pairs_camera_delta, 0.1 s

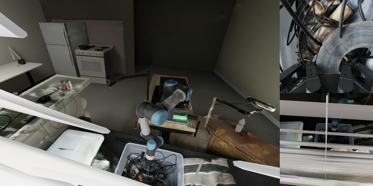R 75 696 1183, -8 96 28, 22 -26 94, 40. Camera 990, 0 -85 -53

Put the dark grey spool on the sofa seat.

position x=-2 y=-1 z=-2 rotation rx=-0.2 ry=+0.0 rz=+0.1 grip=-40
